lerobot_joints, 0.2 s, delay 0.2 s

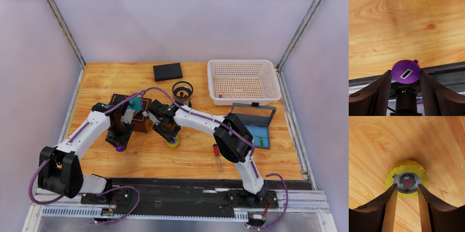R joints 53 123 96 -49 0 -1, 260 43 47, 14 19 -97, 81 -58 0, 29. L joints -15 78 56 -63 -1 0, 196 253 101, 8 -1 -100, -26 -97 -1, 41. Camera -167 0 976, 50 3 -86, 2 -100 -2
{"right_j1.pos": 53.5, "right_j2.pos": 122.8, "right_j3.pos": 96.4, "right_j4.pos": -49.5, "right_j5.pos": 0.2, "right_j6.pos": -1.0, "right_grip.pos": 34, "left_j1.pos": -15.3, "left_j2.pos": 78.2, "left_j3.pos": 56.0, "left_j4.pos": -62.7, "left_j5.pos": -0.7, "left_j6.pos": -0.4, "left_grip.pos": 48}

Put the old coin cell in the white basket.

{"right_j1.pos": 53.4, "right_j2.pos": 122.9, "right_j3.pos": 95.5, "right_j4.pos": -48.7, "right_j5.pos": 0.2, "right_j6.pos": -0.9, "right_grip.pos": 34, "left_j1.pos": -15.3, "left_j2.pos": 78.2, "left_j3.pos": 56.0, "left_j4.pos": -62.7, "left_j5.pos": -0.7, "left_j6.pos": -0.4, "left_grip.pos": 0}
